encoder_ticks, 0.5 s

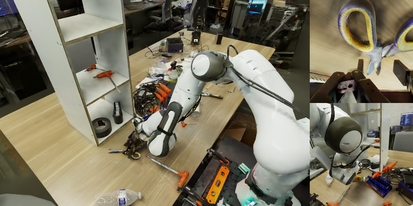R joints -27 66 27 -119 -24 206 -37, 609 128 23, 48 41 -78, -65 76 0, 47. Camera 99 461 855, 50 -58 -65, -75 -66 0
1739,2796,2351,693,1777,4387,1626,47

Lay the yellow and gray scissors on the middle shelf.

1742,2806,2349,713,1776,4369,1618,0
